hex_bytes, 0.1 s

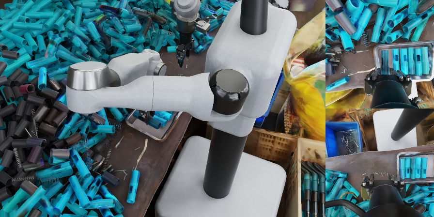R 94 1093 1129, 0 100 1, -52 1 -86, 49. L -49 1147 862, -1 100 -2, 55 2 84, 30. Camera 1217, 0 78 63, 100 0 0

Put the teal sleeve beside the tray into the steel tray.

8008008008008008006D980180D8097F780A7FFC98
